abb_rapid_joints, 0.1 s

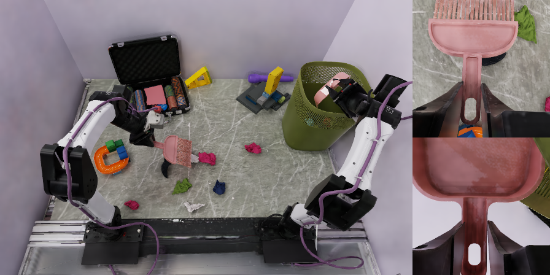R joints -35 79 85 -44 -30 111, 374 -425 360, 85 3 -53, -41 67 -62, 26. L joints -7 93 77 -70 43 81, 282 177 163, -4 -69 -72, -100 1 4, 21. Camera -180 9 947, 52 -3 -85, -2 -100 3
T_ROB_R: MoveAbsJ [-34.8,79.0,84.7,-44.0,-30.2,111.5], vmax, fine, tool0;
T_ROB_R: g_MoveTo 26.3;
T_ROB_L: MoveAbsJ [-7.0,93.1,77.1,-70.2,43.3,80.9], vmax, fine, tool0;
T_ROB_L: g_MoveTo 21.2;

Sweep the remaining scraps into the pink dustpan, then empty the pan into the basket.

T_ROB_R: MoveAbsJ [-34.8,78.8,84.7,-43.4,-29.7,111.4], vmax, fine, tool0;
T_ROB_R: g_MoveTo 0.0;
T_ROB_L: MoveAbsJ [-3.5,85.0,74.0,-77.1,39.5,85.8], vmax, fine, tool0;
T_ROB_L: g_MoveTo 0.0;
